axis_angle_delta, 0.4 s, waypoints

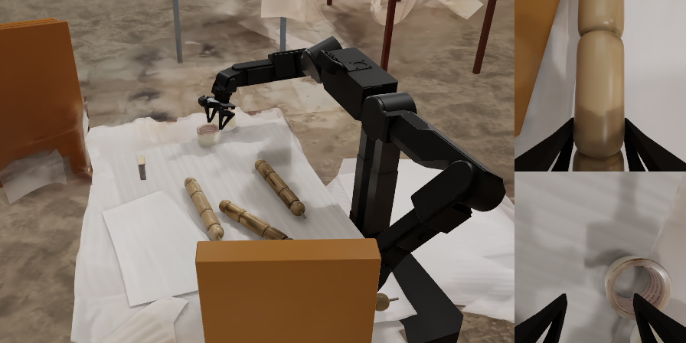R 302 -493 105, 32 12 -94, 37 -93 1, 67. L 245 467 53, 50 -6 -86, -9 -100 2, 48. Camera 823 1425 1239, -28 -78 -56, -94 34 0

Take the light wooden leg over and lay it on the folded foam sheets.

right position: -0.2 -1.3 0.1; rotation: -0.16 0.66 -0.73 2.1; gripper: 6.8
left position: -0.3 0.6 -1.0; rotation: 0.69 -0.04 0.72 0.7; gripper: 0.6
